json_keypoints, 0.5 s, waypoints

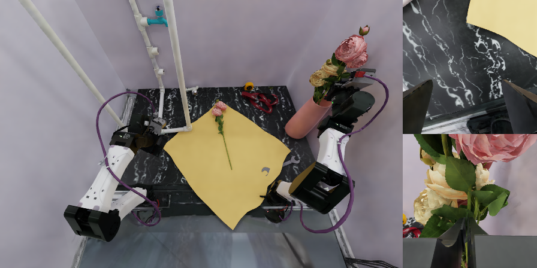R 389 -511 386, 95 -25 18, -27 -96 8, 2. L 218 278 160, 48 -7 -87, -43 -89 -16, 86. Camera -122 25 852, 51 2 -86, 0 -100 -2
{"right": {"points": [274.6, -480.9, 364.4, 391.6, -501.0, 385.0, 385.7, -521.7, 386.8]}, "left": {"points": [160.6, 286.3, 264.6, 195.3, 230.5, 151.0, 241.2, 324.7, 168.4]}}

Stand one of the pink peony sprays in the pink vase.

{"right": {"points": [281.3, -480.9, 311.5, 396.3, -503.9, 339.1, 390.1, -522.8, 341.6]}, "left": {"points": [160.7, 286.2, 264.7, 195.5, 230.3, 151.1, 241.3, 324.5, 168.4]}}
